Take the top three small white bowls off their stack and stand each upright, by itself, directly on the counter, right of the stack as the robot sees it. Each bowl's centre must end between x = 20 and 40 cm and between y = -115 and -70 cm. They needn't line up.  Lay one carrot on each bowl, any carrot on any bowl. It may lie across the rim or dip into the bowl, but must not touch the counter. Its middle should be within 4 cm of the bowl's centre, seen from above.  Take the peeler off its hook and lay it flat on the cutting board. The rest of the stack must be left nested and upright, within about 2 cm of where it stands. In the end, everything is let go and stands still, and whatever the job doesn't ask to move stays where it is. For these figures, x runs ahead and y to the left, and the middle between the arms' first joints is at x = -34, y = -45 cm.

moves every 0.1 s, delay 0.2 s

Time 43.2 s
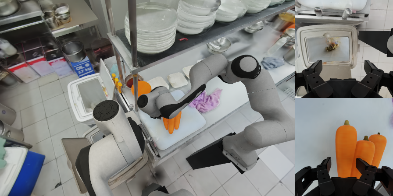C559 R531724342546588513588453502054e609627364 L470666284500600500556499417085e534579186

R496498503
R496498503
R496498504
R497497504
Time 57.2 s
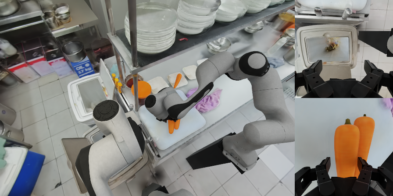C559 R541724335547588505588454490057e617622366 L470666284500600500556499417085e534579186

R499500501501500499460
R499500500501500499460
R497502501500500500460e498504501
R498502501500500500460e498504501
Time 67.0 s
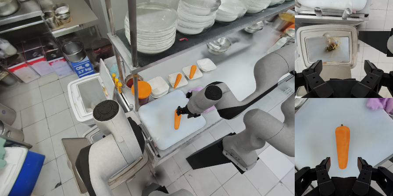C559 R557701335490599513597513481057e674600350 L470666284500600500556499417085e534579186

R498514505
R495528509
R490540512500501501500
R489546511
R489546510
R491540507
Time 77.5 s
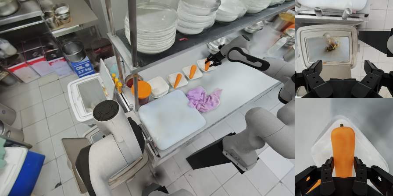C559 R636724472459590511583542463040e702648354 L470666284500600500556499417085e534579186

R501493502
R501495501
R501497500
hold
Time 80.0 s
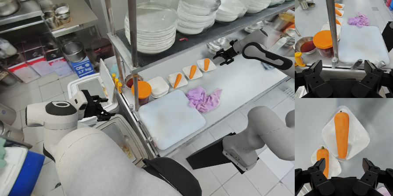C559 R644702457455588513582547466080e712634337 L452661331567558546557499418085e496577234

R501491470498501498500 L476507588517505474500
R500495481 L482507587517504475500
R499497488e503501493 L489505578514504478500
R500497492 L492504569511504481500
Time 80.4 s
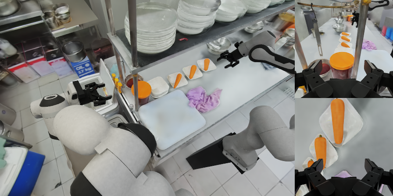C559 R646698446455589512582546467085e717630327 L445660357580526554556499417085e479593256

R501497494 L493502552508503486500
R502497495 L492500538505503489500
R502497495 L492499522503502493500
R503498496 L491499511501502495500
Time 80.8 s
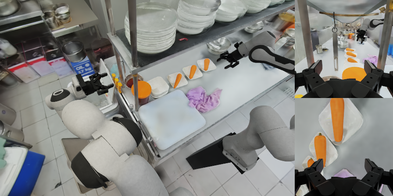C559 R645697444455589511582546466085e717630326 L445662376583505555555500416085e469610266

R502500498 L492499504500502497500
L493499502500501497500
L494500501
R498501501 L496501502500501497500
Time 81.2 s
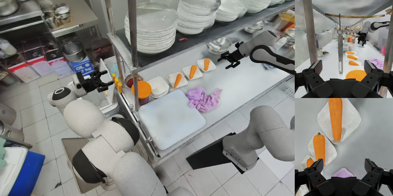C559 R646697443457590511583544465085e717629325 L444661380584502554554501416085e467615268

R498501501 L497502502
R498500502 L498503502
R498500502 L499502501
hold
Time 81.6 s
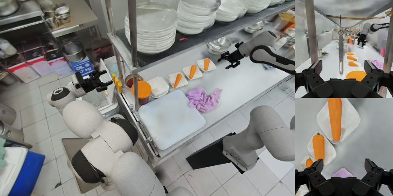C559 R646697443457590511583544465085e717630325 L443661380584500554554499416085e466617269

hold
L500498500
L500498500
hold
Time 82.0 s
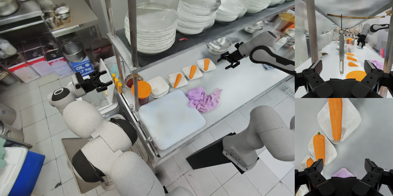C559 R646697443457589511582544465085e718630325 L442662381585499553553499415085e465618269

hold
hold
hold
L507500504499500500489
L514500508499500500489
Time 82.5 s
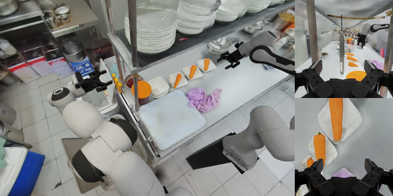C559 R645697443456589511582545465085e718631325 L442661381585500553553499415085e465618269

L527500519499500500469
L538501528499499501477
L541502531499498501466
L539502529499498501476
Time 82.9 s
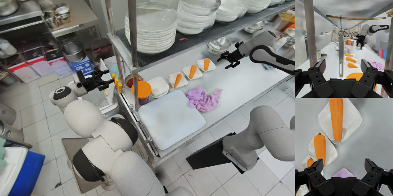C559 R645697444457589511582545465085e717631325 L446661383585499552552499415067e466618270

L532502522499497501485
L525502516499497502494
L520501511498497502500
L518501509499496502500
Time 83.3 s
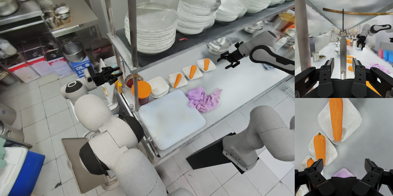C559 R646697444457589511582544465085e717631325 L457661392586498551551499414038e470618273

L513500506499496501500
L509501503499496501500
L506501500499497502500
L504502499499497502500
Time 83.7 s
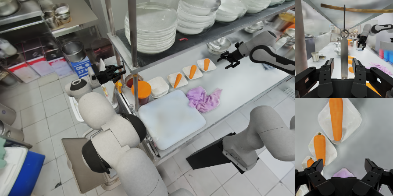C559 R646697444457589511582544465085e717631325 L461661395586498551551499414038e472618274

L503502499499497502500
L503502499499497502500
L504502499499497502500
L504503499
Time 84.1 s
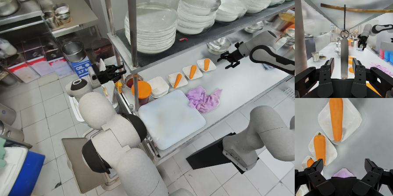C559 R646697444457589511582544465085e717631325 L461661395586498552552499414038e472617274

L504504498
L502504498
L500503499
L498502499
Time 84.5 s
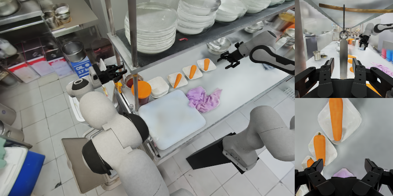C559 R646697444457589511582544465085e717631325 L463661395584500554554499416038e474614273

L498501500
L498500501
hold
hold
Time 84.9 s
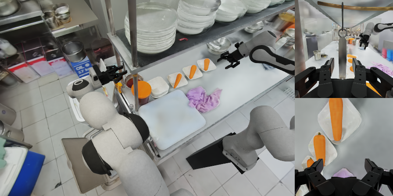C559 R646697444457589511582544465085e717631325 L462661395584500554554499416038e474614273

hold
hold
hold
hold
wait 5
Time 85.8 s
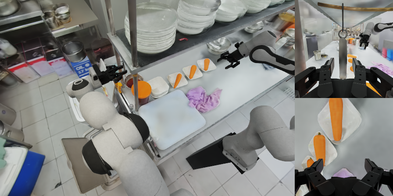C559 R646697444457589511582544465085e717631325 L462661395584500554554499416038e474614273

hold
L500502500500501499461
L500502500500501499461
L500501500500501499466
L500500500500501499475
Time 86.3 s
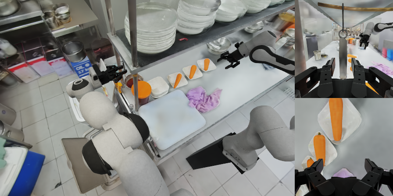C559 R646697444457589511582544465085e717631325 L462661395584500554554499416030e474614273

L500499499500501500484
L500499499500500500484
L500499499500500500484
hold
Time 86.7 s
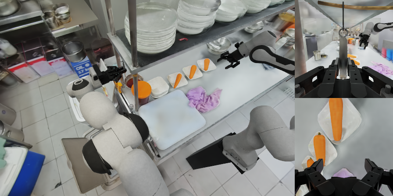C559 R646697444457589511582544465085e717631325 L462662395584500553553500416016e474614273

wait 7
L500496499
L500493499
L499490499
L499488499
L495487496
L492488494
L488489491
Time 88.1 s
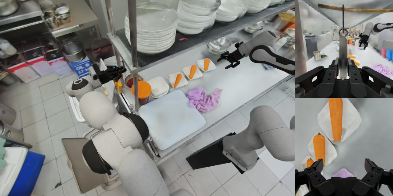C559 R646697444457590511583544465085e717630325 L462660395585500553553500415016e474614273

L486488490
L479482485
L473476481
L467474471
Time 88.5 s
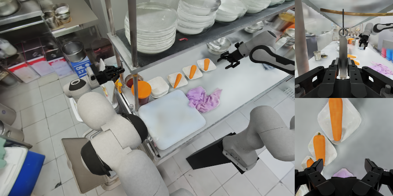C559 R646697444457590511583544465085e717630325 L459659393584500553553500416016e472614272

L464478462
L473487456498500502490
L483494454496500503490
L503502452495500506490
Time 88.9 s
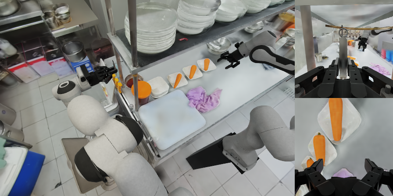C559 R646697444457590511583544465085e717630325 L449653385584499554554500416016e469612268

L521506449494500508490
L539511438493500512490
L551514428492499516490
L557517419491498518490
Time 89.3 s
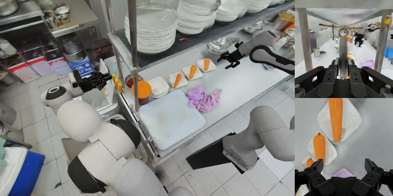C559 R646697444457590511583544465085e717630325 L446654372585506552552498415016e470605262

L561517414491497520490
L563518412491497520490
L564520412491497521490
L565524423491498522490
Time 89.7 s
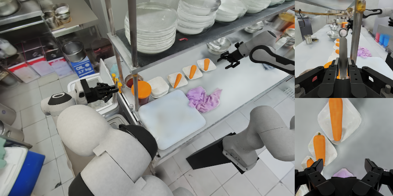C559 R646697444457589511583544465085e717630325 L457658352584525549551496414016e482589251

L565528433491498523490
L567534453489499526490
L568539468487500528490
L570544488484500531490
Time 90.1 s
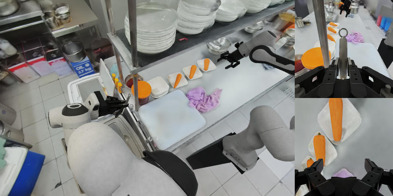C559 R646697444457589511583544465085e717630325 L472665333576546546553497415016e498576233

L570548503483500533490
L569552514482500536490
L567554520481500537490
L564555524481500537490
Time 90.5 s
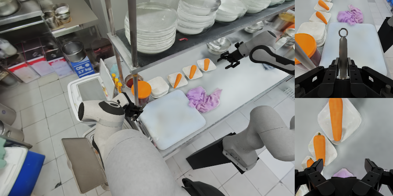C559 R646697444457589511583544465085e717630325 L492678332559573535553497416016e510572224

L559555527482501536490
L539542522488501526490
L535541527490500523490
L533542531489500523490
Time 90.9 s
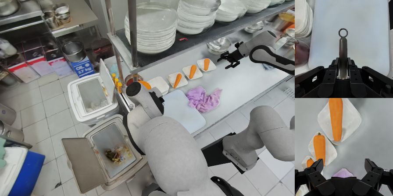C559 R646697444457589511583544465085e717630325 L513693338528595515554497416016e515573230

L532550531491500521490
L536557531493501516490
L529561524496501508490
L520562520499501504490
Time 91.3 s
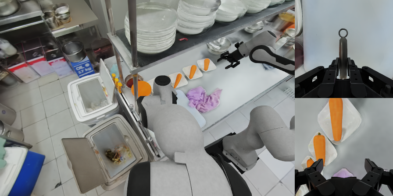C559 R646697444457589511583544465085e717630325 L521705343505600503554499416016e514577243

L510550515
L504538512
L503525510502502501490
L504517510503502501490
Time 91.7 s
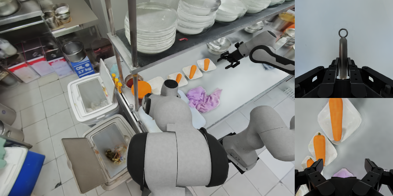C559 R646697444457589511583544465085e717630325 L527722346500600498555498417016e512584258

L506509509503503501490
L507504508503503501490
L507501506503503501490
L506500506503503501490
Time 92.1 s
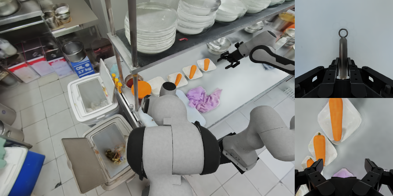C559 R646697444457589511583544465085e717630325 L526728347500600497556498417016e511587263

L506500505503503501490
L505501505503502501490
L505501504
L503501502
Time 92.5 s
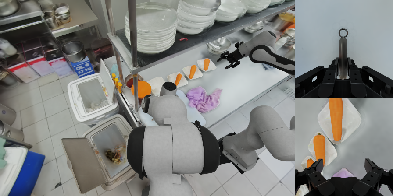C559 R646697444457589511583544465085e717630325 L527728348500600498555499416016e512588263

hold
hold
hold
hold
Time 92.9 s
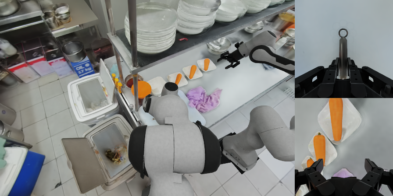C559 R646697444457589511583544465085e717630325 L528728349499600500554500416016e512588263

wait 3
L501500499500500500520
L501500499500500500520
L501492499500500500520
L501483499500500500511
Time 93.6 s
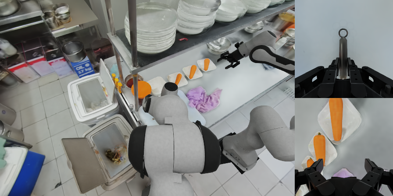C559 R646697444457589511583544465085e717630325 L528728349499600500554501416020e512588263

L501465493500500500510
L502448488500500499507
L503434472499500499525
L503427456498501499521
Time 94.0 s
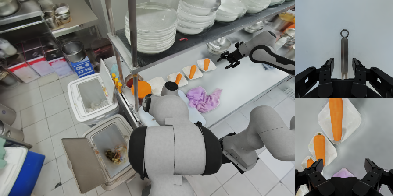C559 R646697444457589511583544465085e717630325 L528725350499600501554502416041e513586261

L501431447498502499532
L500437444498502500524
L499452450498502500521
L499464458498502499512
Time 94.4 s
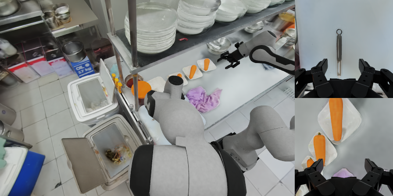C559 R646697444457589511583544465085e717630325 L530707344499600502555502416068e515579247

L499480469498502499500
L499490478498502498500
L500497483497502498500
L501499486497502498500
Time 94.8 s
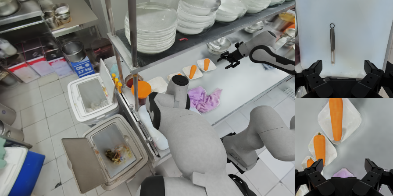C559 R646697444457589511583544465085e717630325 L529696336498600503555503417085e518574233

L501499488497502498500
L501498489497502498500
L500497491498502498500
L500496494
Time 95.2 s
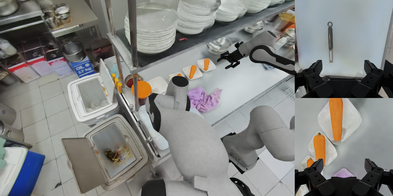C559 R646697444457589511583544465085e717630325 L529696334499600501555502416085e519574232

L500497496
L500498498
hold
hold
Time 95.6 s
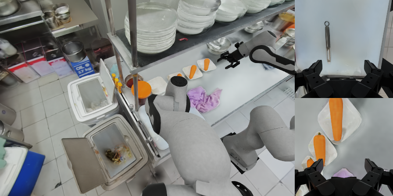C559 R646697444457589511583544465085e717630325 L529695332500600500553500415085e519573230

hold
hold
hold
hold
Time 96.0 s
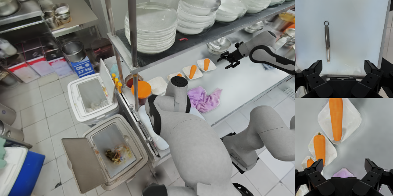C559 R646697444457589511583544465085e717630325 L529695332500600500553500415085e519573230

hold
hold
hold
hold
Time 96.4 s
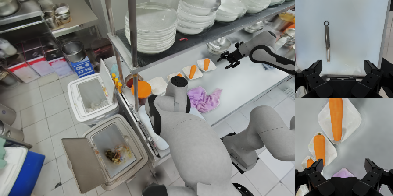C559 R646697444457589511583544465085e717630325 L529695332500600500553500415085e519573230

hold
hold
hold
hold
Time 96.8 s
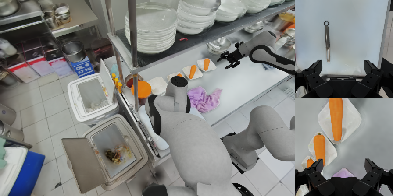C559 R646697444457589511583544465085e717630325 L529695332500600500553500415085e519573230

done
